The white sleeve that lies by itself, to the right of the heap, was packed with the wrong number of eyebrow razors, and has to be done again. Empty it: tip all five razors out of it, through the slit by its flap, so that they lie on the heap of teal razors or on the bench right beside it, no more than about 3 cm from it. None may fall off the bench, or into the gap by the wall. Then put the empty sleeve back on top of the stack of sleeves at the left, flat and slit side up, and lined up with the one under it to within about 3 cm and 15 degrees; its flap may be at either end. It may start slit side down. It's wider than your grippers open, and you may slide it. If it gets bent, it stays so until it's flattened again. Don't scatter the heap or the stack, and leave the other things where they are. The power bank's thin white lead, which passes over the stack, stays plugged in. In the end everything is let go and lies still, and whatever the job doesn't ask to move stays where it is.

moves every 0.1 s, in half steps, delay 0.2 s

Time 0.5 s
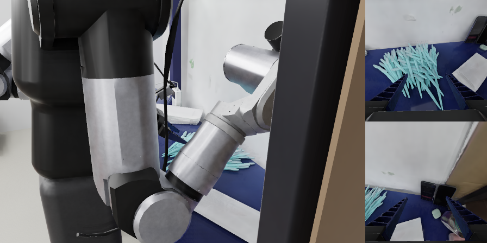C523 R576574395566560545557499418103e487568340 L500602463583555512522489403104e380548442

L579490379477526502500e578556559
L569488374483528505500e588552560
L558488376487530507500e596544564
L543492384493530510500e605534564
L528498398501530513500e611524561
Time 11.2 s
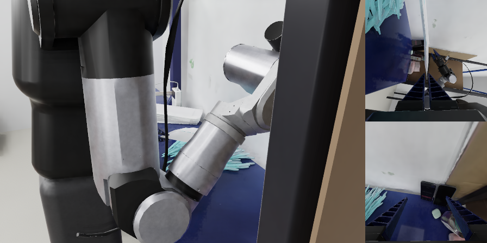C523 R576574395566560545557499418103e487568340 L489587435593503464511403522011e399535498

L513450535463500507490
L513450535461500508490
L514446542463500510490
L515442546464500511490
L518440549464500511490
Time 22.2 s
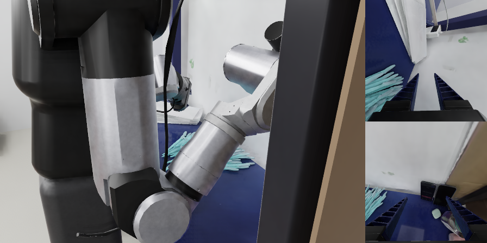C523 R576574395566560545557499418103e487568340 L503593531522550584522414546043e420566467

hold
hold
hold
hold
hold
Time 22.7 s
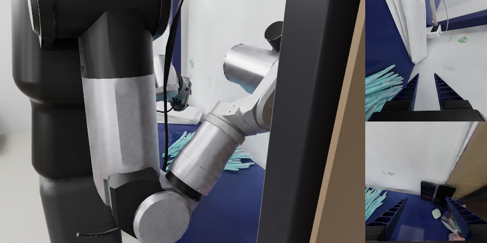C523 R576574395566560545557499418103e487568340 L503593531522550584522414546043e420566467

done
